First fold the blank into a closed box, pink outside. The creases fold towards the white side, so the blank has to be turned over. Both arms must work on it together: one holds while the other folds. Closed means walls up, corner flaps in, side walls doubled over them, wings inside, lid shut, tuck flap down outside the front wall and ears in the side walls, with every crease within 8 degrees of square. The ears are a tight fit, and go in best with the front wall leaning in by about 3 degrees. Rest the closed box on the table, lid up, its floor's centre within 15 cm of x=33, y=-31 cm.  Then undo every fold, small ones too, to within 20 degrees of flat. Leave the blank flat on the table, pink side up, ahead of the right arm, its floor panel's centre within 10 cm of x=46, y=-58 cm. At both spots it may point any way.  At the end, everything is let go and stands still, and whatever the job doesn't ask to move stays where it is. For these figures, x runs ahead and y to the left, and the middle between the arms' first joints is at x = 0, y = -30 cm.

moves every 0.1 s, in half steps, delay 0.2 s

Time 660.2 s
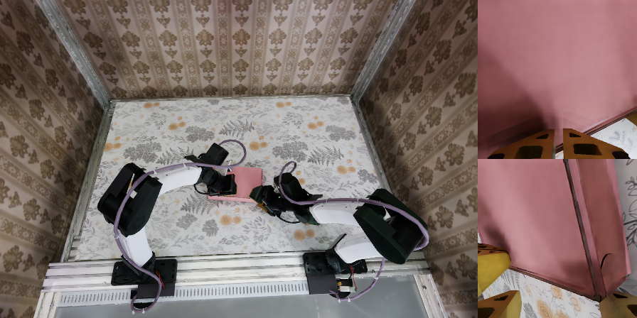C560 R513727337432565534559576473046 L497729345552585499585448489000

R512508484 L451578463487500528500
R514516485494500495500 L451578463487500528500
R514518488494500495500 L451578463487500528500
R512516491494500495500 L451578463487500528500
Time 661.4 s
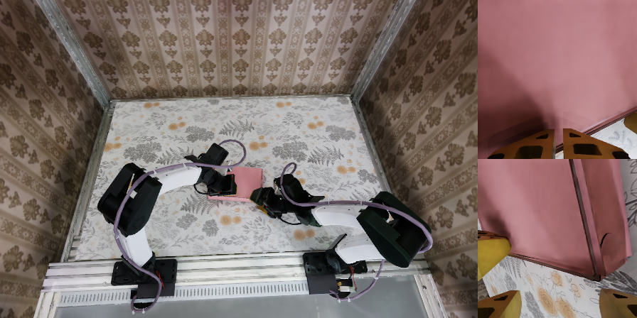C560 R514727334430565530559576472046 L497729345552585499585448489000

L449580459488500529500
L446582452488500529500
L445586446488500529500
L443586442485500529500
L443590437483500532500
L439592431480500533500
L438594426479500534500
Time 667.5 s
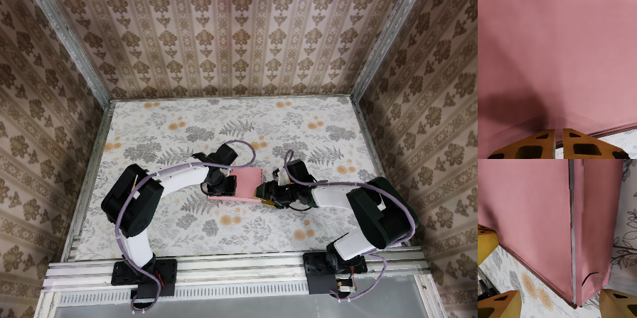C560 R518728338424564510563577491046 L493729345532595504595468492000

R501504496 L499518504
L499516504
L499516504
L499516504
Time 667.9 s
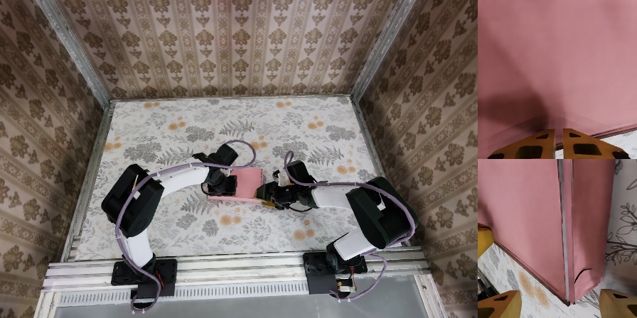C560 R519729337424564510563577490046 L494729345532595504594468492000

L502522504
R494498501 L502526504
R494498501 L502526504
R493498502 L502526504
R494496505 L500526503
R492496507 L500526503
R494496508 L500526503
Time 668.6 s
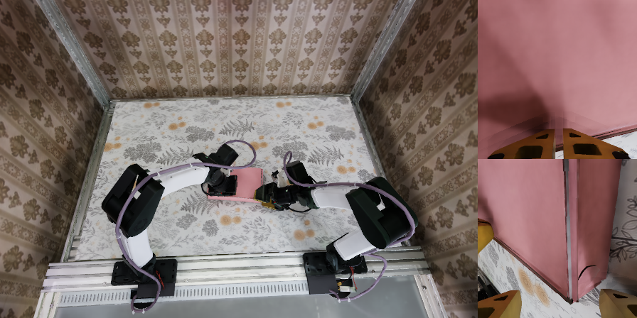C560 R518729336424564508564577491046 L494729345533594505594468492000

R497496510 L500526503
R498496513 L500526503
R498496513 L500526503
R498496513 L500526503
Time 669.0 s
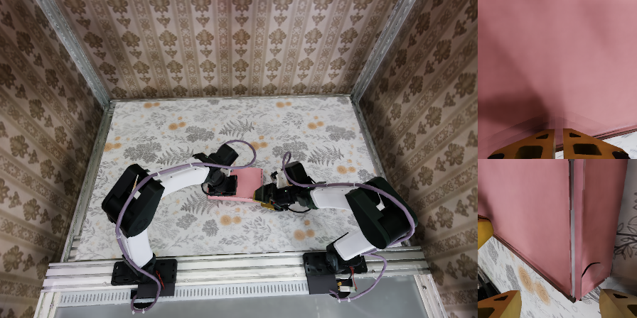C560 R517729336424564508564577491046 L494729345533594505594468492000

R498494513 L500526503
R497494510 L500526503
R497494510 L500526503
R497494508 L500526503
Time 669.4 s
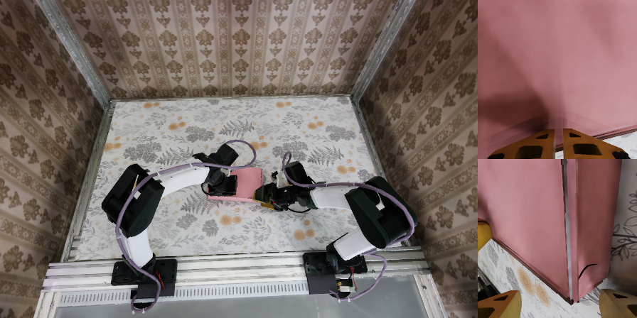C560 R518729336424565509564576489046 L494729345533594505594468492000

R497494508 L500526503
R496494505 L500526503
R498496503 L500526503
R499496502 L499526502
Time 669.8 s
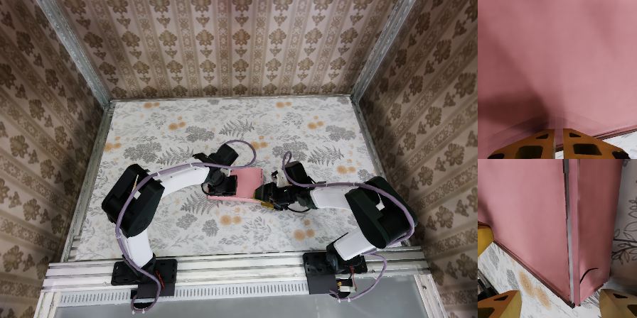C560 R517729337424565510564576490046 L494729345533594505594468492000

R499496502 L499526502
R499496502 L500526503
L500526503
R499496502 L500526503
L499526502
L500526503
L500526503
L499526502
L499526502
L499526502
R500498503 L499526502
R504498505 L499526502
R502498504 L499526502
R499498504 L499526502
R498498503 L499526502
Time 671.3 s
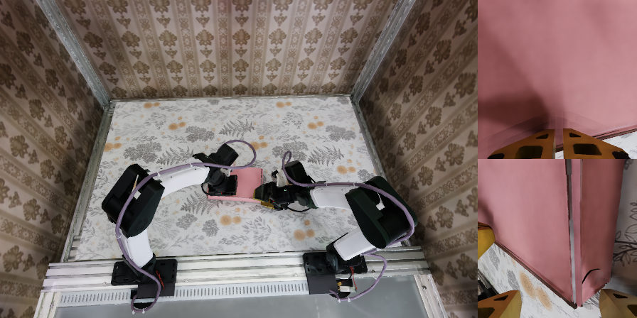C560 R517729337424565510564576489046 L494729345533594505594468492000

R495498504 L499526502
R496498505 L499526502
R496498505 L499526502
R498498506 L499526502
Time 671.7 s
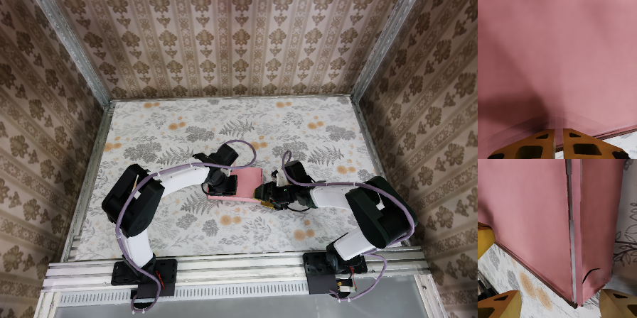C560 R517729337425565509564576489046 L494729345533594505594468492000

R498498506 L499526502
R496498505 L497526500
R496498502 L497526500
R498498503 L497526500
R498498503 L497526500
R498498503 L499526502
R496498502 L497526500
R496498502 L497526500
R496498502 L497526500
R503496500502494501500 L497526500
R511496498502490501500 L498526499
R510496500502484501500 L497526500
R508500499500480503500 L497526498
R506504492497482500500 L495526494498502506500
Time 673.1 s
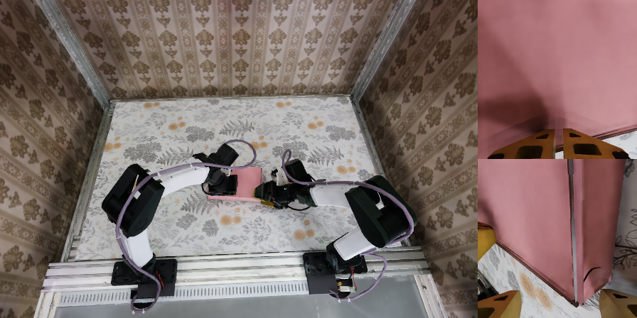C560 R518728339424565509564576492046 L495729346533594507594467492000

R505508484496486499500 L494526491495502506500
R502508481496492499500 L493526490495502506500
R500508483496494499500 L493526490495502506500
R498508483496496499500 L493526490495502506500
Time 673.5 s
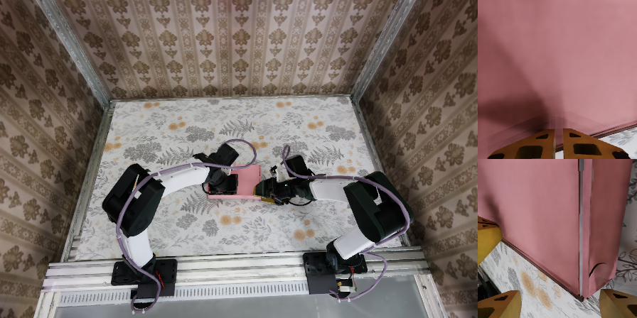C560 R518727340424564505564577496046 L495729347533594508594467492000

R498510483496496499500 L493526490495502506500
R498510483496496499500 L493526490495502506500
R498510486496496499500 L493526490495502506500
R495506486496496499500 L493526490495502506500
R492502487496496499500 L493526490495502506500
R490500487 L493526490495502506500
R488496489 L493526490495502506500
R486494489 L493526490495502506500
R483490490 L493526490495502506500
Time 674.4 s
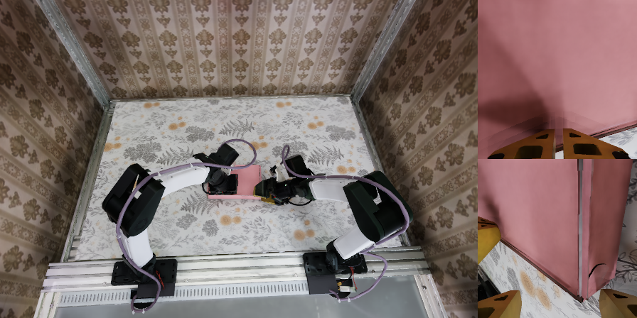C560 R518727340424565505565576496046 L495729347533594508594467492000

R483490490 L493526490495502506500
R484490491 L493526490495502506500
R486490489498496506500 L493526490495502506500
R486490489498496506500 L494526488495502506500
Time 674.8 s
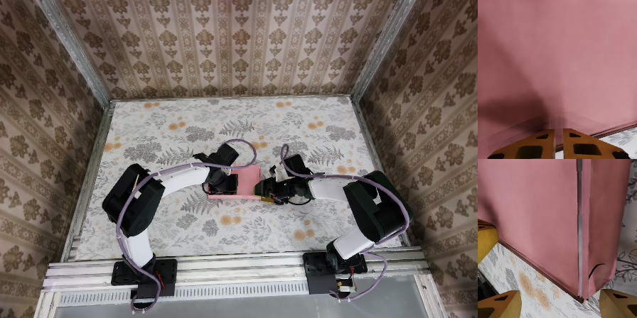C560 R518728340425566505566575495046 L495729347533594508594467492000

R486490489498496506500 L493526490495502506500
R484490488498496506500 L493526490495502506500
R484490488498496506500 L494526488495502506500
R486490489499496504500 L493526490495502506500
R486490489499494504500 L493526490495502506500
R486490489499494504500 L493526490495502506500
R486490489499494504500 L496532489495502506500
